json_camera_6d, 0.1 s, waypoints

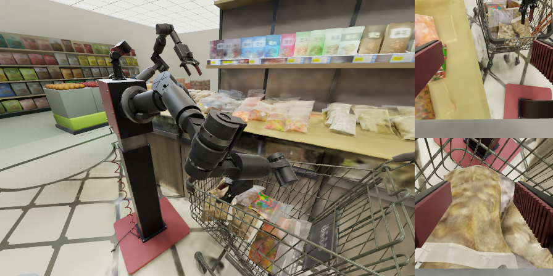R 60 281 782, -50 58 64, 18 -65 74, 64. L -75 -406 1014, 47 88 -9, -69 30 -66, 84. Camera 360, 0 -91 -40
{"right": {"position": [0.060, 0.281, 0.782], "rotation": [-0.845, -0.487, -0.221, 0.180, -0.648, 0.740], "gripper": 0.064}, "left": {"position": [-0.075, -0.406, 1.014], "rotation": [0.553, -0.368, -0.747, -0.690, 0.300, -0.659], "gripper": 0.084}}

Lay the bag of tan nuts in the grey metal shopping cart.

{"right": {"position": [0.061, 0.231, 0.763], "rotation": [-0.820, -0.488, -0.299, 0.127, -0.666, 0.735], "gripper": 0.076}, "left": {"position": [-0.074, -0.401, 1.017], "rotation": [0.555, -0.361, -0.749, -0.691, 0.300, -0.657], "gripper": 0.086}}
